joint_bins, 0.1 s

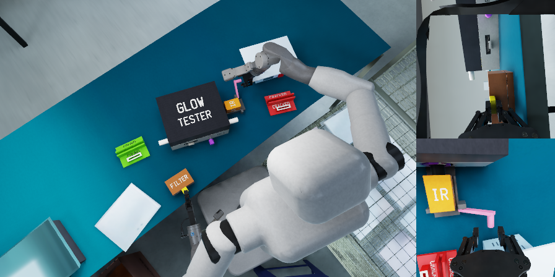R joints 59 34 -72 -71 -5 38 57, 541 -165 117, 26 16 -95, 96 -13 24, 35. L joints 37 36 36 -73 53 13 70, 198 267 43, 98 -19 0, 0 0 -100, 10. Camera 64 237 1263, 24 -12 -96, -43 -90 1

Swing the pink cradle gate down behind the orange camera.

128 128 127 128 127 129 128 121 128 128 128 128 128 128 128 16
